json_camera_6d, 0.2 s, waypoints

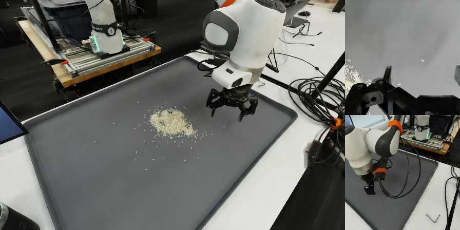R 186 9 585, -3 70 71, 98 18 -13, 88. Camera 454, 3 -70 -72
{"arm": {"position": [0.186, 0.009, 0.585], "rotation": [0.219, -0.691, 0.689, 0.975, 0.179, -0.130], "gripper": 0.088}}

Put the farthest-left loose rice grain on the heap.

{"arm": {"position": [0.188, 0.011, 0.584], "rotation": [0.232, -0.695, 0.680, 0.972, 0.185, -0.143], "gripper": 0.088}}
